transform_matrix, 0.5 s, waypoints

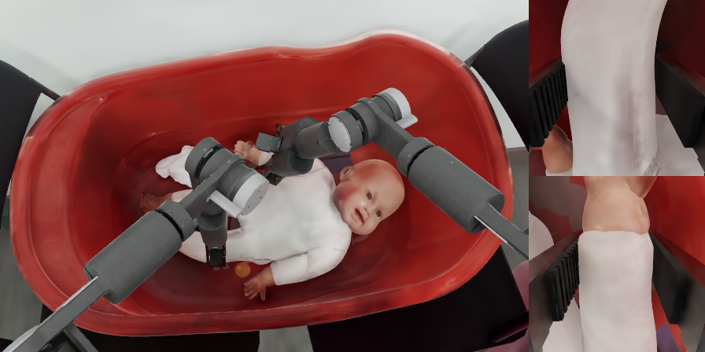R 676 0 66, 36 27 -89, 88 -42 23, 38. L 531 105 30, -4 1 -100, 99 -14 -4, 50. Camera 175 76 1104, 41 -6 -91, -15 -99 0
right matrix: 0.311 0.879 0.362 0.676 0.869 -0.417 0.266 0.000 0.385 0.232 -0.893 0.066; gripper: 0.038
left matrix: 0.145 0.989 -0.040 0.531 0.989 -0.145 0.007 0.105 0.001 -0.041 -0.999 0.030; gripper: 0.050

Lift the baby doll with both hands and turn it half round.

right matrix: 0.303 0.883 0.358 0.676 0.868 -0.411 0.278 0.000 0.393 0.226 -0.891 0.066; gripper: 0.026
left matrix: 0.138 0.990 -0.041 0.531 0.990 -0.138 0.006 0.105 0.000 -0.042 -0.999 0.030; gripper: 0.010
